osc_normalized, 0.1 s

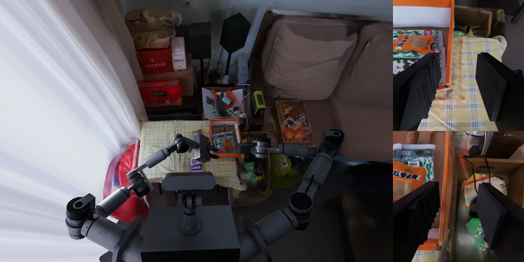R 474 -336 103, 58 1 -81, 1 -100 0, 38. L 413 -151 110, 0 -70 -71, -100 0 0, 36. Camera -88 -15 1307, 48 -2 -88, -4 -100 0

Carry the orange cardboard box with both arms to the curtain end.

[0.009, 0.032, 0.034, -0.002, 0.001, 0.004, -0.01, 0.033, 0.010, -0.005, 0.000, -0.017, -0.021, 0.01]
